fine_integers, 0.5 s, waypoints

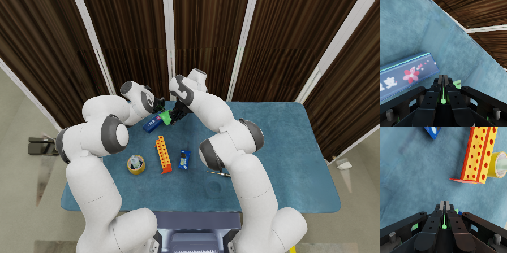R 604 116 111, -35 43 -83, -44 71 55, 1. L 698 186 105, 29 -40 -87, 47 -74 49, 2. Camera -91 20 1133, 55 0 -84, 1 -100 1
60380,11631,11116,7950,-26978,-7875,101,69772,18563,10473,25407,7497,2358,167

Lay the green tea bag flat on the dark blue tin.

63578,18979,10305,6588,-28050,-8156,3,70801,23173,8840,25338,6183,1619,0
